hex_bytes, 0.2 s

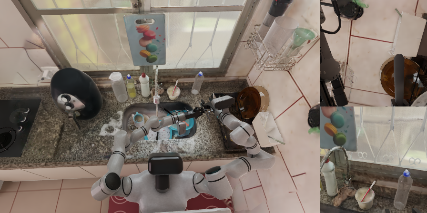R 272 824 551, -23 51 83, 95 -5 30, 43. L 279 923 543, 96 -2 29, 7 98 -18, 12. Camera 1150, 0 85 53, 100 0 0

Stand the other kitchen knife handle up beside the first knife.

7E77D27817F77A37B05248097FD8067FB80834BFFF
